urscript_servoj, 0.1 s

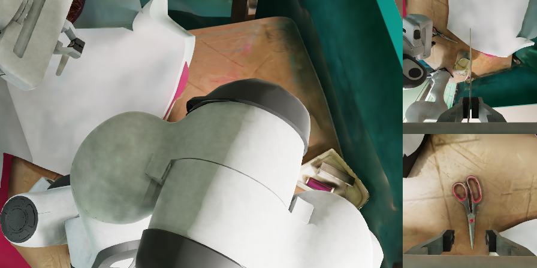R joints 41 14 16 -147 -39 151 8, 228 148 88, 17 -19 -97, 76 64 1, 43. L joints -2 -13 4 -126 -38 93 -13, 426 86 416, -25 -64 -73, 93 -37 0, 2. Camera -5 -40 1053, 37 -6 -93, -17 -99 0
servoj([0.7096, 0.2401, 0.2812, -2.5703, -0.6841, 2.6299, 0.1333]) # right
rq_move(114) # right
servoj([-0.0371, -0.2199, 0.0685, -2.2039, -0.6701, 1.6197, -0.2208]) # left
rq_move(249) # left

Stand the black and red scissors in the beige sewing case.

servoj([0.7202, 0.2648, 0.2790, -2.5552, -0.7116, 2.6352, 0.1411]) # right
rq_move(103) # right
rq_move(255) # left
